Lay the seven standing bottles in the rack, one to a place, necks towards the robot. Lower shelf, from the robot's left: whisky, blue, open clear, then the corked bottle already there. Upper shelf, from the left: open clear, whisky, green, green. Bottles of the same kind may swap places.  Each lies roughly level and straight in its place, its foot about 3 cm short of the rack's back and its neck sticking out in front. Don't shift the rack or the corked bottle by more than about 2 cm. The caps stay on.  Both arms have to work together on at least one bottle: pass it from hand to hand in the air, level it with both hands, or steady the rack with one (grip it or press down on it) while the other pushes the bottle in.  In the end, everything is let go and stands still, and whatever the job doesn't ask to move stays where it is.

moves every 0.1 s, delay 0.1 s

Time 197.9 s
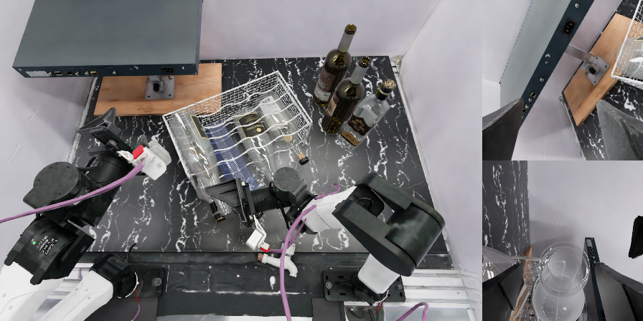C565 R482664299403510478492401489076 L447618322531510595548584476077

R541490504499496501491
R544484505497497501491
R535484502496496501493
R533485503492499500500
R533487506487501498500
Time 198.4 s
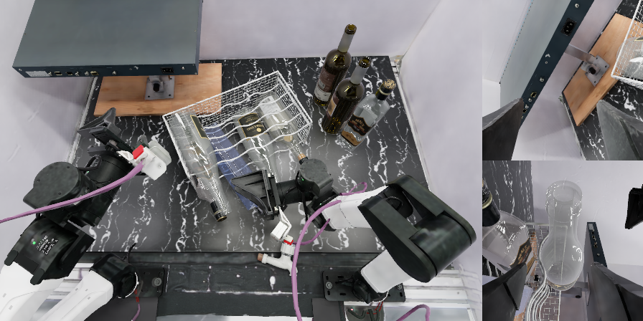C565 R496662304402510481492401491069 L447618322531510595548584476077

R535488509484504497500
R536485512482506498500
R536487512479508497500
R529493508479506497500
R530492510477507498500
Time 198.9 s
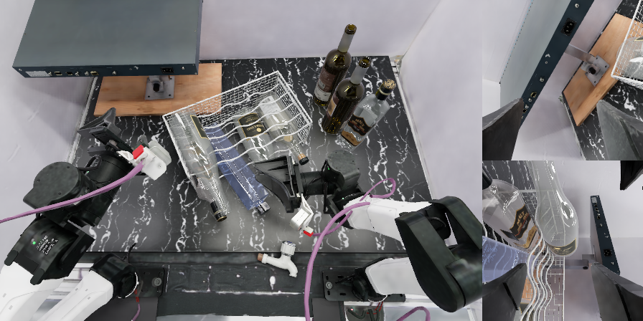C565 R510656312401509493491401506069 L447618322531510595548584476077

R531492511476508498500
R525494509479507499500
R527490510479508499500
R527486512478509500500
R534484517475513501500
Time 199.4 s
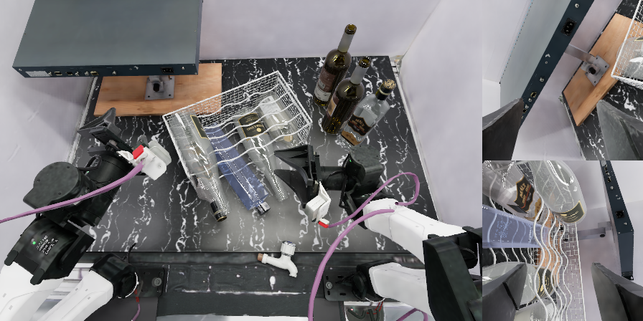C565 R522654317401510505492404528069 L447618322531510595548584476077

R537481518475515502500
R536484515474515502500
R535485514473515503500
R535485513473515503500
R535486512473515504500
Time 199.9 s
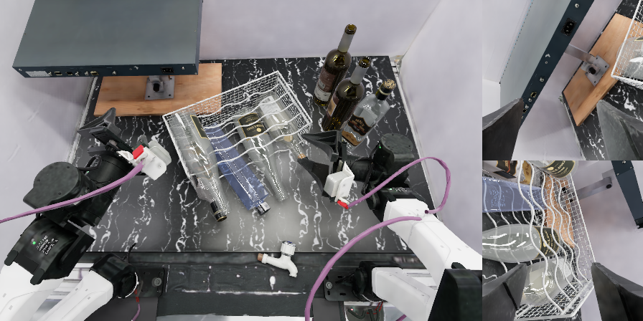C565 R537649325404512525503414551069 L447618322531510595548584476077

R535487511473516505500
R535487509473517505500
R535486508474517505500
R535484507475517505500
R535484506475518506500
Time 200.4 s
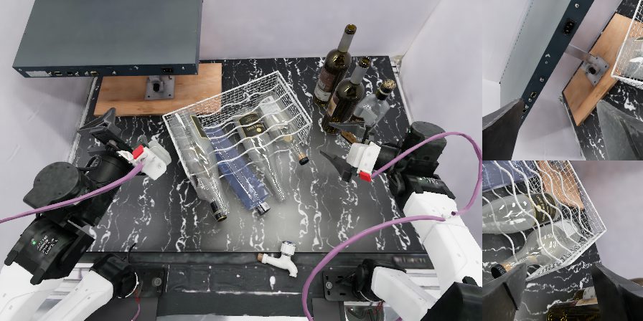C565 R552645331411517542520432570069 L447618322531510595548584476077

R535487504475518506500
R534488503475518507500
R535488503475518507500
R535490503474518507500
R535492502474519508500
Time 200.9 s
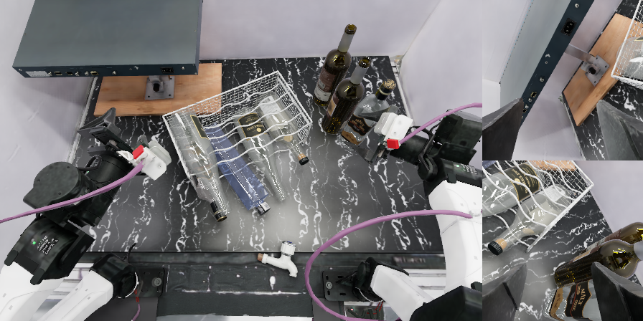C565 R569639335423526559543453577069 L447618322531510595548584476077

R535492501474519508500
R534492500475519508500
R535491501475519508500
R535491501476520508500
R533492501476519508500
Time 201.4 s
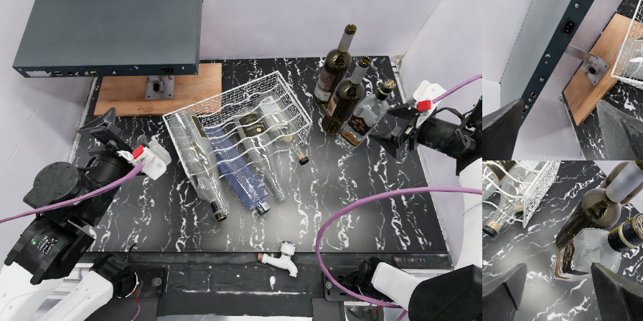C565 R582636337436537567562474574069 L447618322531510595548584476077

R529493501479518507500
R521494501483514507500
R516495502486512506500
R512495504489510505500
R510493506492509504500
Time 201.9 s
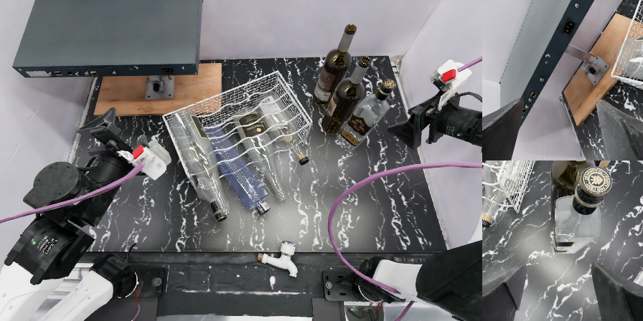C565 R593636339447550568577494564069 L447618322531510595548584476077

R509493507494507504500
R506492505496505504500
R503491507498503503500
R501492507499502503500
R500491509
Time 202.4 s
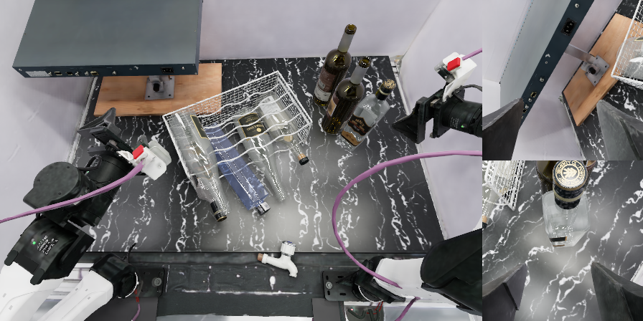C565 R596636341450553568580500559069 L447618322531510595548584476077

R498491510
R497490508
R498489506
R497488505503499501500
R497488505503499501500
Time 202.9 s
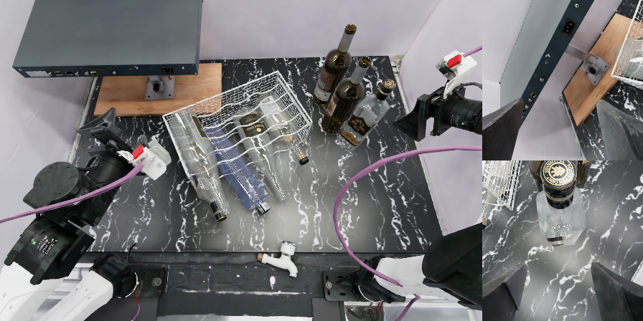C565 R597637342451554568582502558069 L447618322531510595548584476077

R497489505503499501500
R496489505503499501500
R496490504503499501500
R496493503
R496495502
R497496502
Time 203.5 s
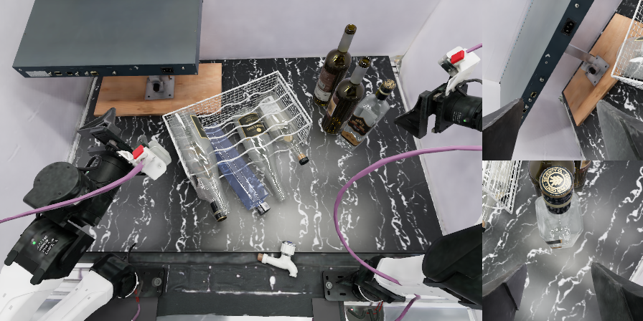C565 R597635343451553569582501557069 L447618322531510595548584476077

R498497502
R498497501
R499498501
hold
hold
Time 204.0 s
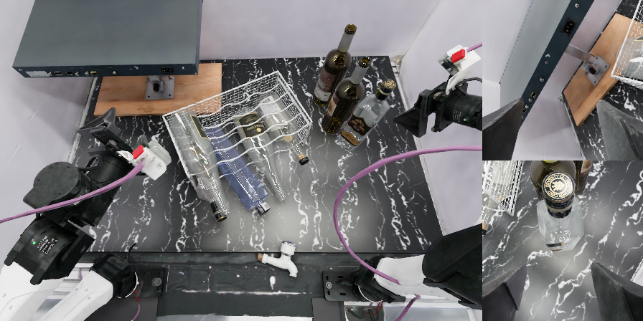C565 R596634343450552569581501558069 L447618322531510595548584476077

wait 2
R500501505500501499500
R499502510500502499500
R493506520
R489511527500503499500
R488515530499504499500
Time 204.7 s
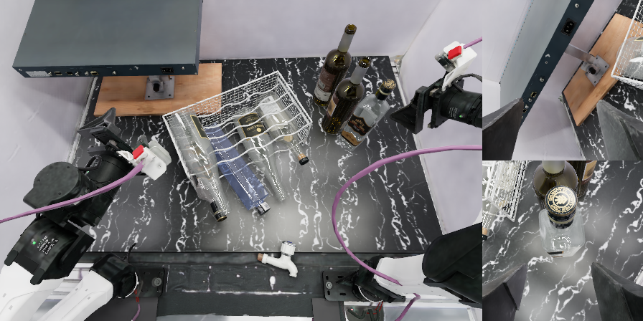C565 R593634347448550569580501560069 L447618322531510595548584476077

R490517528499505498500
R495518522498506498500
R498520518497506498500
R500519514497505498500
R501519512497505498500
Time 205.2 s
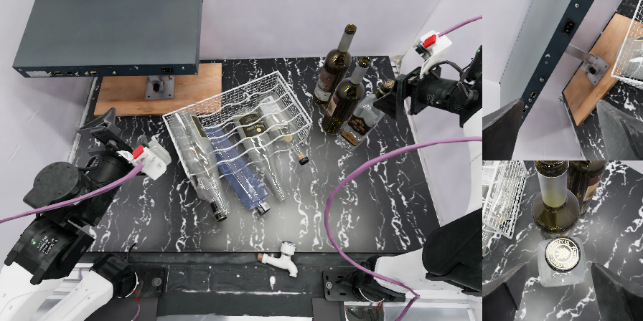C565 R587636356448549570580499560069 L447618322531510595548584476077

R501518509496505499500
R502517507496505499500
R501518505496504499500
R501518504496503498500
R499518504496502498500
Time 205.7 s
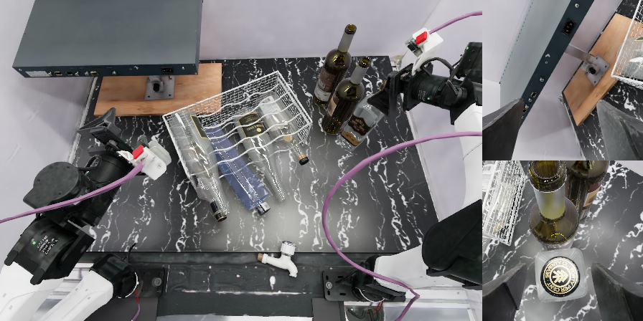C565 R585637359448549570580500560069 L447618322531510595548584476077

R501518503496502498500
R503516502496503498468
R506514500497504498468
R506512500497504498477
R506512500497503498500
